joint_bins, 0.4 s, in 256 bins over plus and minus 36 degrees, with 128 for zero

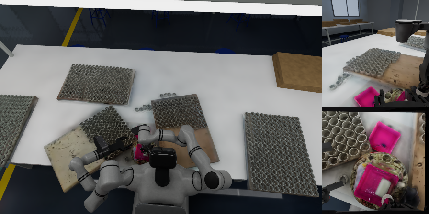R joints 100 124 -115 -67 -116 -102 248, 200 104 146, 0 0 -100, 37 -93 0, 4. L joints 23 -110 49 106 81 101 -110, 236 236 210, 57 -68 -46, -76 -64 0, 51. Camera -111 2 1315, 49 3 -87, 6 -100 0

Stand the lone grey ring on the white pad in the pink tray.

131 133 127 151 124 140 113 0 128 128 128 128 128 128 128 194
